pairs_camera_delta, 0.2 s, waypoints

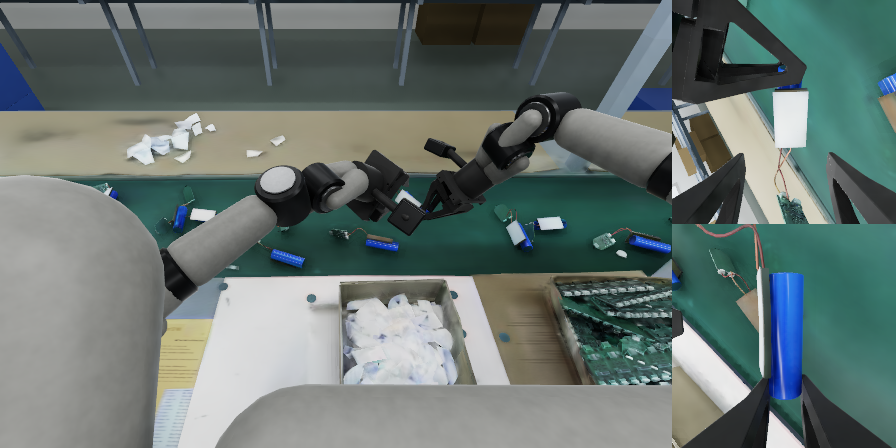R 176 -19 641, -56 53 63, 73 -4 68, 19. L 108 -54 609, 61 11 78, -53 79 30, 50. Base. Camera 529, 0 -70 -71

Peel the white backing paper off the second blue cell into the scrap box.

R: position x=-2 y=-2 z=-1 rotation rx=+0.0 ry=-0.2 rz=+0.0 grip=-19 | L: position x=+0 y=+0 z=+0 grip=-1 | base forward=+0 left=+0 turn_left=+0.0
